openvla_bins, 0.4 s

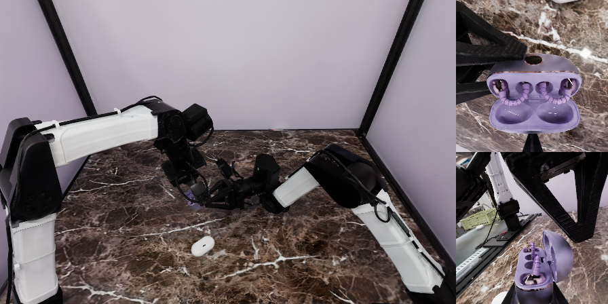R -57 136 705, -91 24 -34, -41 -32 86, 27. L -104 86 707, 10 65 76, -85 46 -27, 0. Camera 651, -1 -77 -64

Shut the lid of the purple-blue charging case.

128 128 128 128 128 128 0 129 128 127 128 128 128 0
